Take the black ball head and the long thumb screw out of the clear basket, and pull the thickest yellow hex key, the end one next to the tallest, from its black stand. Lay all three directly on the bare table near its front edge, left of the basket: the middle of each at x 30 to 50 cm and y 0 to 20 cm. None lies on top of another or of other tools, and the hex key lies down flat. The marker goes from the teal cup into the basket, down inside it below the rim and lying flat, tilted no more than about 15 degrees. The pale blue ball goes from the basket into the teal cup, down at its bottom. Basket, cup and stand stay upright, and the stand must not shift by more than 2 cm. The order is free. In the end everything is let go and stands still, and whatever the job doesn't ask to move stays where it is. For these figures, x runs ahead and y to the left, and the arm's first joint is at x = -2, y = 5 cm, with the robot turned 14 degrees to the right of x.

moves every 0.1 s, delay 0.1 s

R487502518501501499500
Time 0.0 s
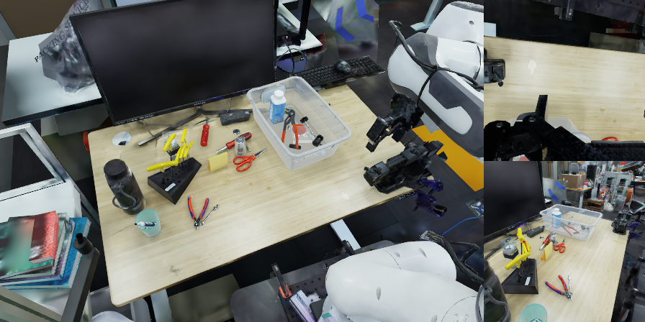C552 R589651378489599494413487453088e589584263

R475504535501503497500
R462507557502504496500
R453508572501505496500
R454509583501505496500
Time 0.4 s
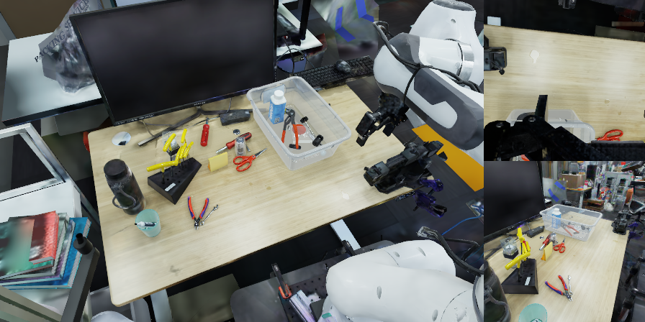C552 R583653386492600497411491455088e588582269

R457510589500506496500
R465511593500505496500
R470511595500505496500
R479511596501504497500
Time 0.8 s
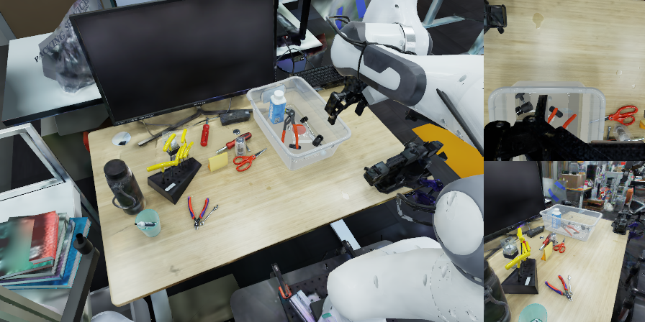C552 R571656409497600499409497458088e582576291

R485511597501503498500
R495511597
R504511596501500499500
R512510585
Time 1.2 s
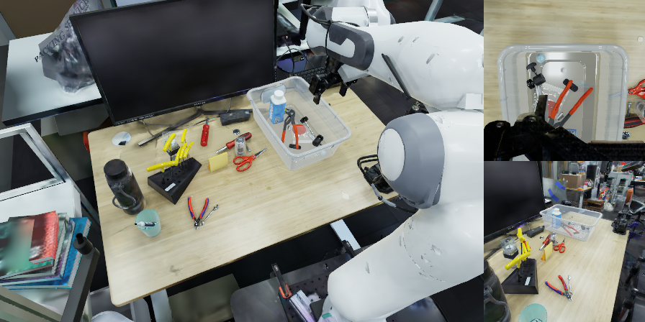C552 R567661435500600500408500461088e573577316

R516509574500497500500
R512504548
R507498527
R501493512
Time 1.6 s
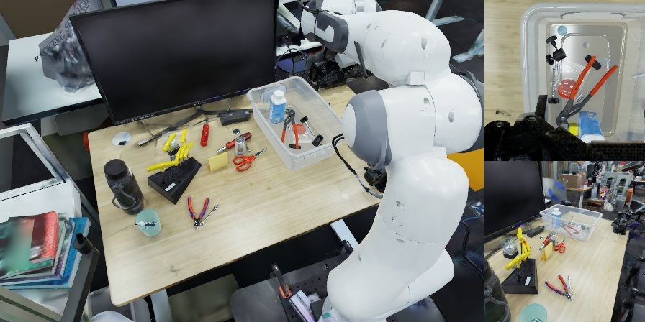C552 R571666454503600500409503459088e568583334

R498490503500499503500
R498490500500499503500
R498492499500499503500
R499494499
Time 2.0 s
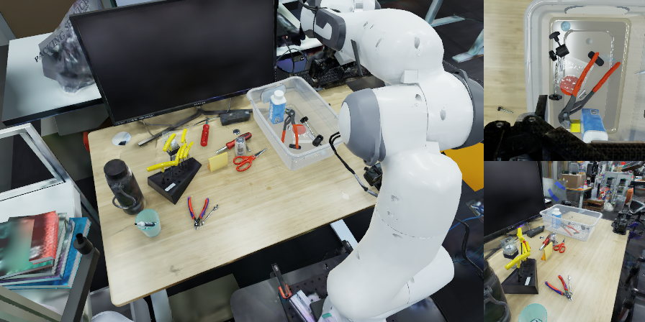C552 R571665456502600500409502459088e567585337

R500496499
R500498499
hold
hold
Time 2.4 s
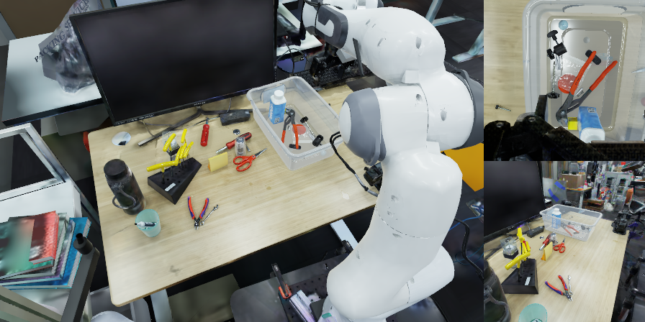C552 R571664457501600500409501458088e568585337

hold
R503517501500508500460
R506533502500516500460
R509557504500527500460
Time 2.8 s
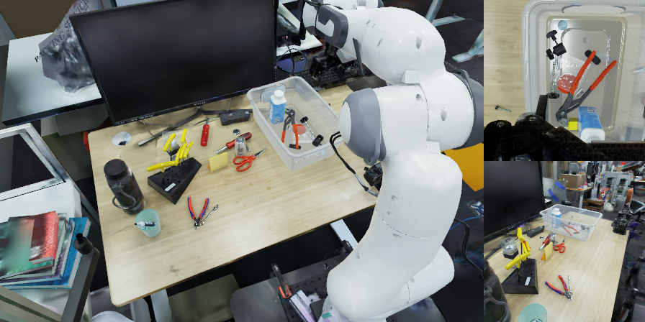C552 R571665456500600500408500461079e567585338

R510576508501535499467
R509588509502539499481
R508592509502541498491
R506591508502541498500
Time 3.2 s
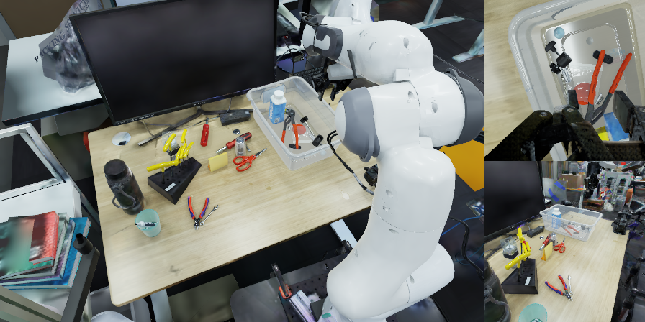C552 R574684457499600499400499492038e567588341

R504588507502541498500
R502586506502540498500
R502584506502540497500
R502574505502535497500
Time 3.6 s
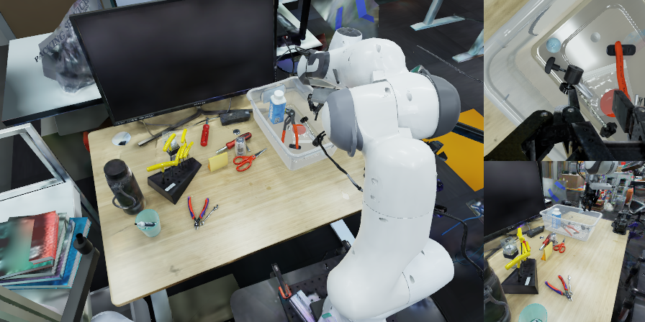C552 R575710458499600499406499533037e564594350

R502564505503530497500
R502541505503520497500
R502522504502511497500
R501508503502506498500
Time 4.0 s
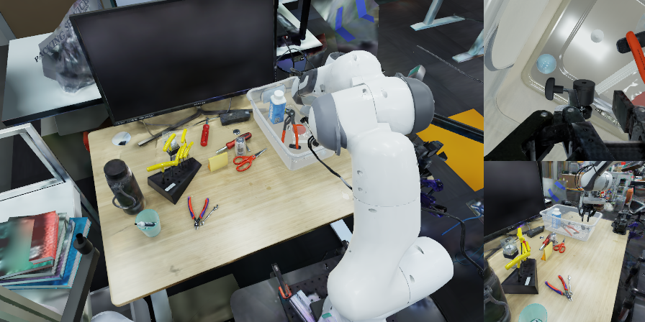C552 R575728458500600500418500558037e560601357

R500501504502504498500
R500500504502503498500
R499500503502502498500
R498501502
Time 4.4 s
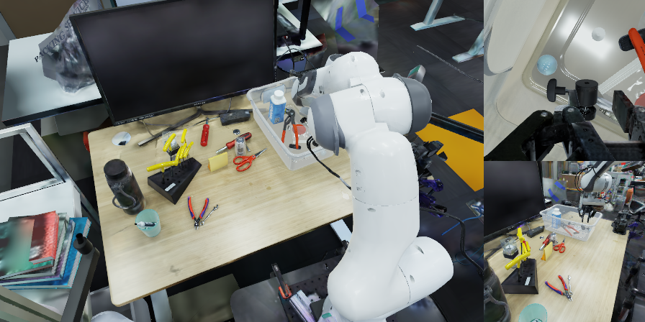C552 R576728459500600500420500560037e560602357

R499502501
R501503499
R502503498
R503503498
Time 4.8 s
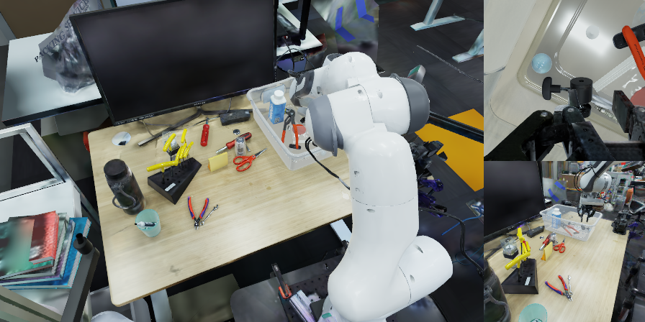C552 R575728460501600502421500561037e559602357

R502503499
R501502499
hold
hold
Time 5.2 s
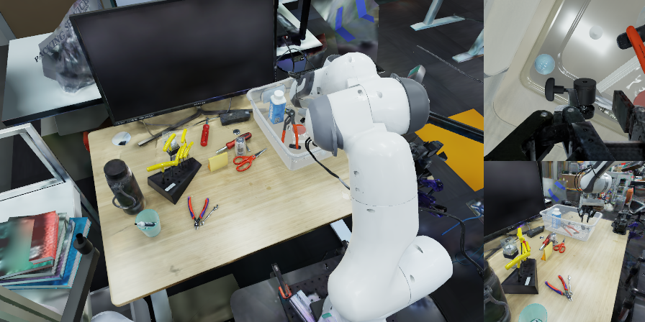C552 R576729459501600502421500561037e559602357

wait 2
R500510501
R499520501
R499527501499499499500
R498530502
R498526503
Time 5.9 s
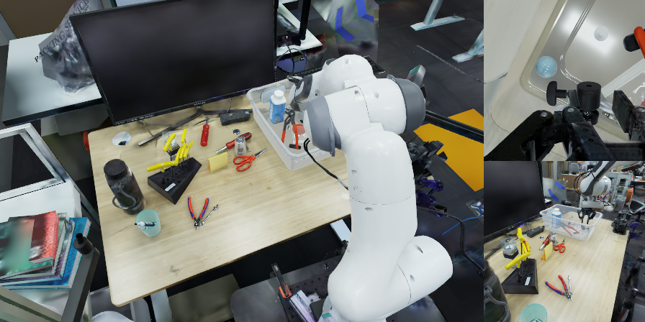C552 R576735458503600501421502561037e558604359

R497521505
R497516506
R496514507
R497514507
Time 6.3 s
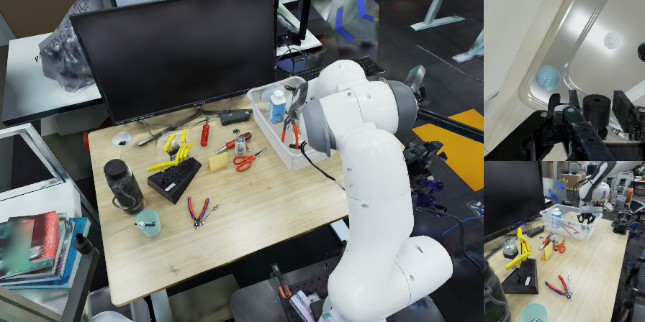C552 R576740458505600500420504560037e557607361

R497515507500500503500
R497511508500500503500
R497507508500500503500
R497504508501500503500
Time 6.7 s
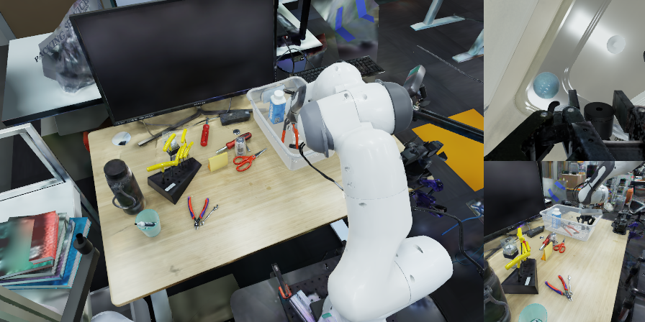C552 R576744457505600500421504561037e557609363

R497501508501500503500
R497501507501500504500
R497501506500500504500
R498501505500499503462
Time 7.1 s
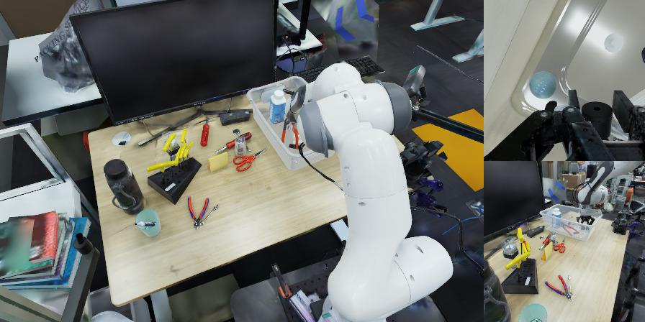C552 R576744459504600501421502561037e557610363

R500501503500499502462
R499501501499499501464
R499501499499499500472
R499501499499500500472
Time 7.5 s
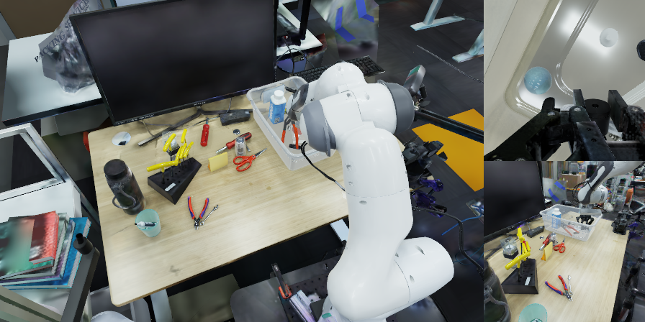C552 R576744460502600501421501561028e558610364

R499501499499500500472
hold
hold
hold
hold
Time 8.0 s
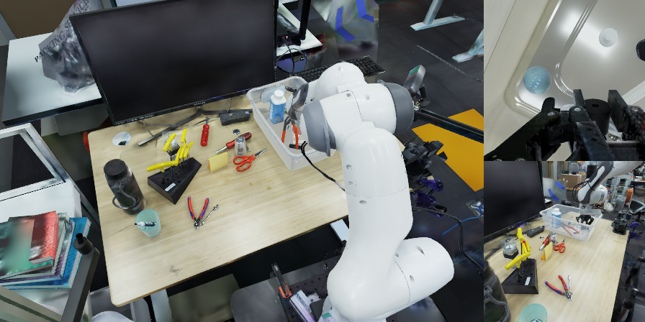C552 R576744460502600501420501561028e558610364

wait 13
R500488498
R500476498
R498451496
R497426496
R491406487
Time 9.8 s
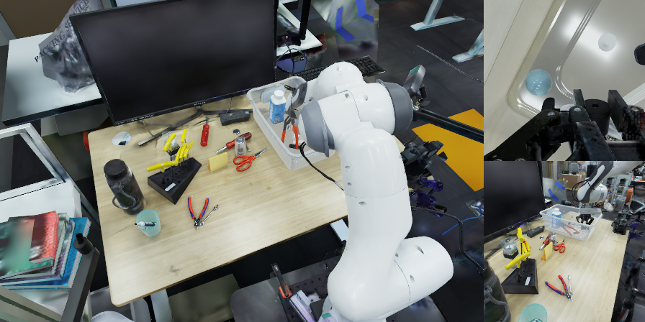C552 R575741459502600499420502560028e557609362

R488395477501500499490
R481401458501499499490
R476411444501498498490
R469429430500498498490
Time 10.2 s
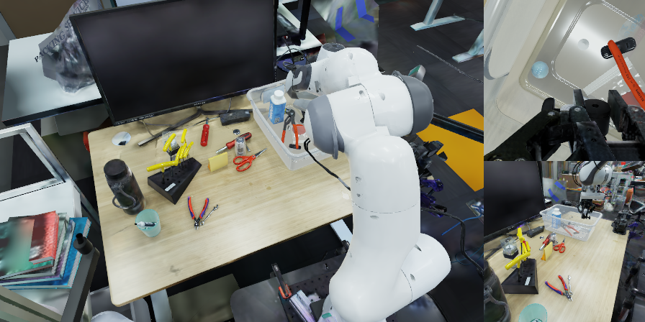C552 R568713454502600498419503559028e558595348

R465443422
R462458416500498498490
R461468414501497498490
R461479414501496498490
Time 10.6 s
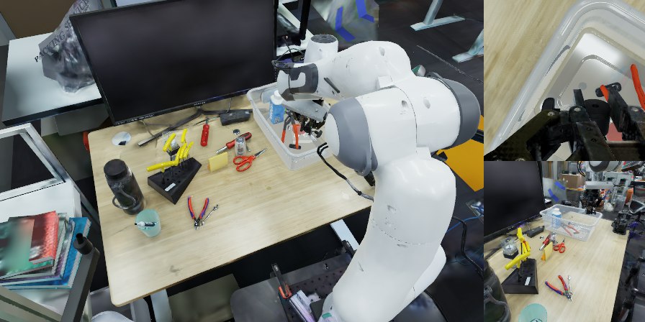C552 R555701433504600494418507557028e562582330

R460487415502496499490
R460499417502496499490
R461508421503497499490
R464521428505497499490
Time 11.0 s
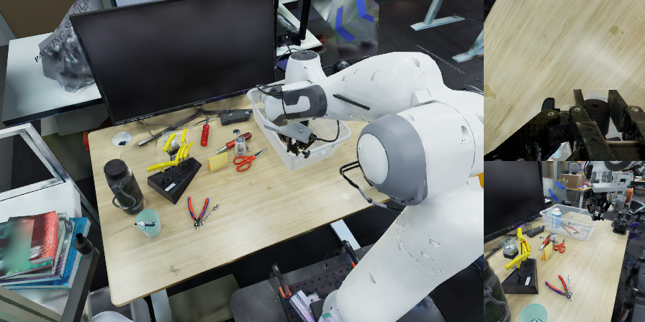C552 R542702411506599490417510555028e568577317

R466532435506497500490
R469543443506497500490
R472551449506498500490
R474558456506498500490
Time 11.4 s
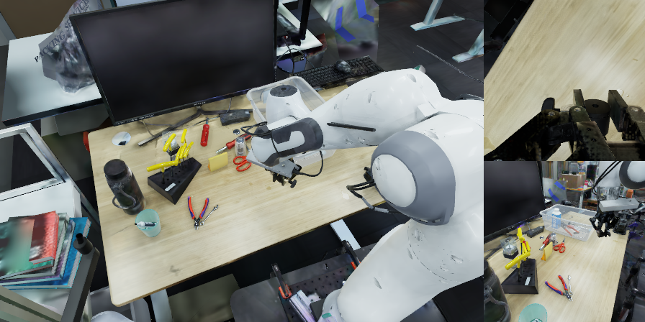C552 R531714390507599489416512553028e568576313

R475565462506499501490
R478563471505499501490
R480559478504500501490
R486543490504500501490
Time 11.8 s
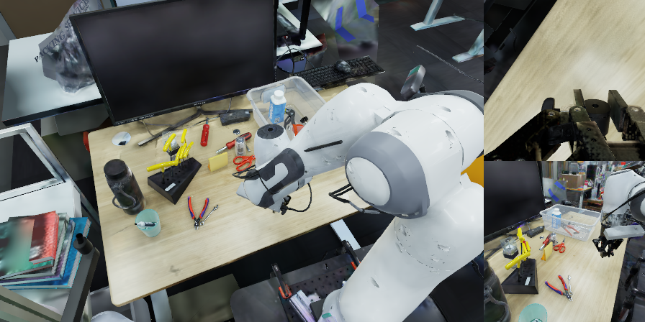C552 R524733377508599491415512552028e560579318

R489529498504500502490
R492518504504501503490
R491511507504500503490
R491503508504499504490
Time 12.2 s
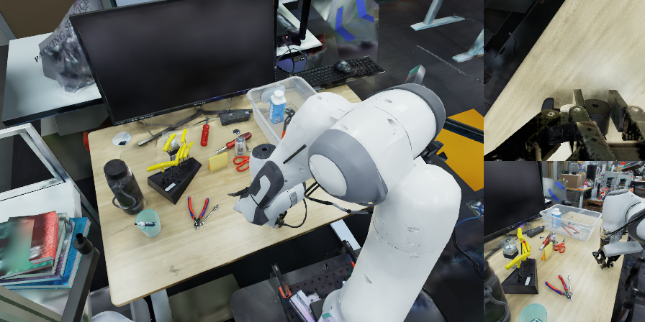C552 R523745373510599491416513553028e549583325

R492499508504498504490
R493499508504498503490
R493499507503498503490
R494499507503498503514
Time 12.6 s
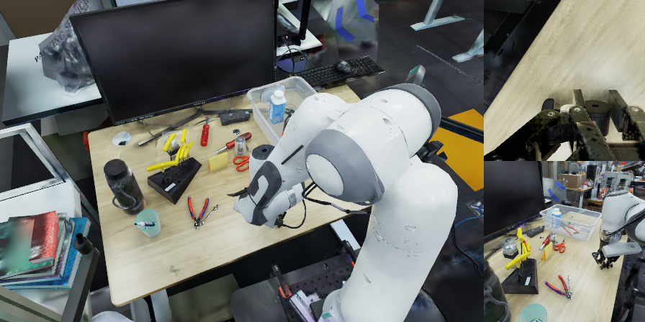C552 R523745373509599491416513553028e549584325

R494499507503498503510
R495499506503499503510
R497499504
R499498502
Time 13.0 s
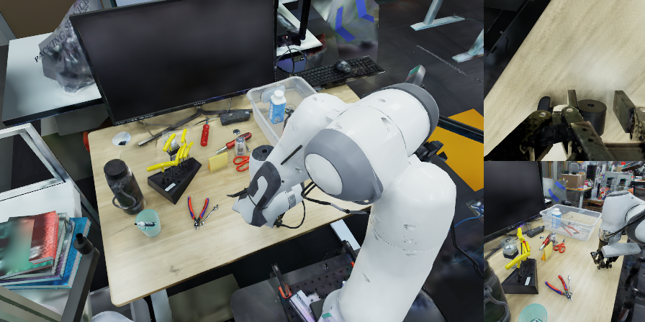C552 R521746375507600494415509552038e548584326

R500497501
R501497500
R500497499
R500497499
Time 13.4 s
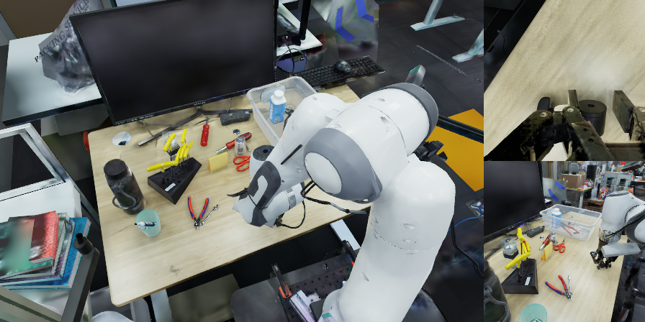C552 R521746375507600494415509552038e549584326

R500497499
R500497499
R500497499
R500497499
R500497499
R500498499
R501498498
R501499498
R502500497
R502500497
R501500498
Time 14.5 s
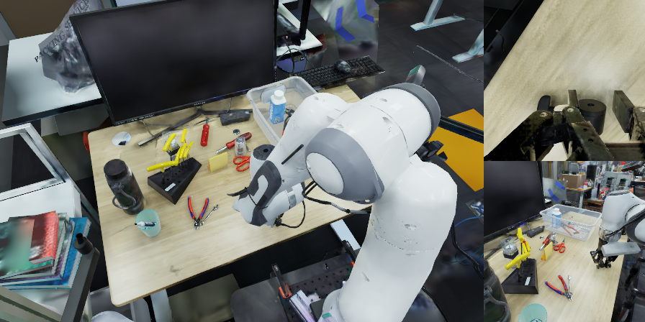C552 R521745375506600495415508553038e549584326

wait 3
R500489500
R499477501
R499464502
R501455505
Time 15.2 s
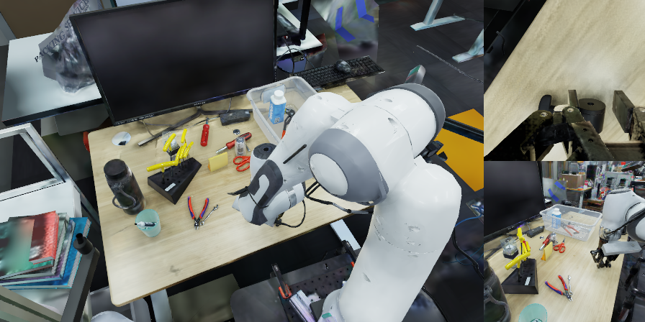C552 R521743375506600494415508553038e551582324

R507441516
R512432526
R519429541502503498500
R524429554503505497500
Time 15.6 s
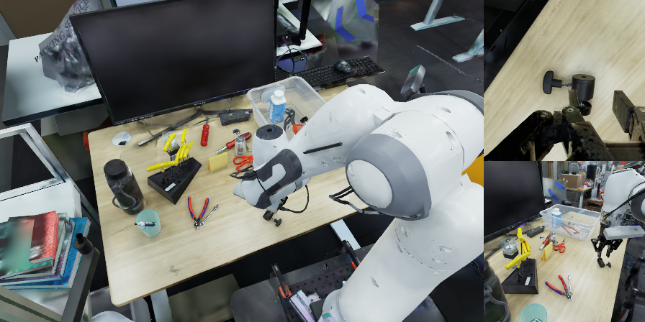C552 R521727379504600493415507552038e562578315

R531440567505508497500
R534452576505509496500
R537468583505510495494
R539481587505511495494
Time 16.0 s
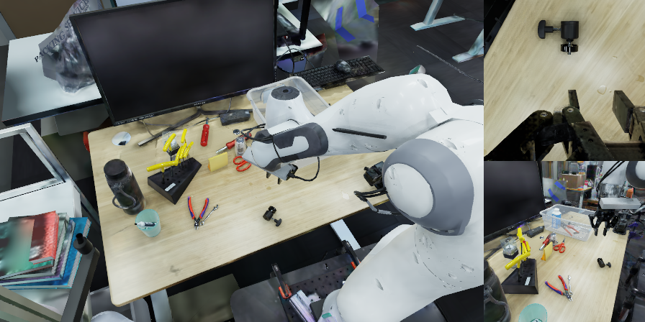C552 R528707396501600497419503559038e571576309

R540495592505512494494
R540506594504513494500
R538517596504514494500
R535524597504514496500
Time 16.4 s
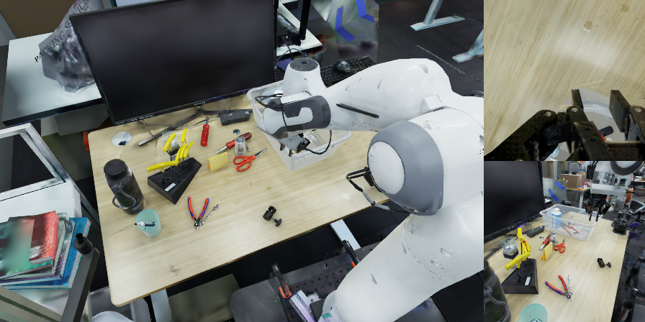C552 R540701418501600503427499569032e569577316

R533530599505514496500
R534533600505514497500
R534535600506515497500
R534536599506515497500
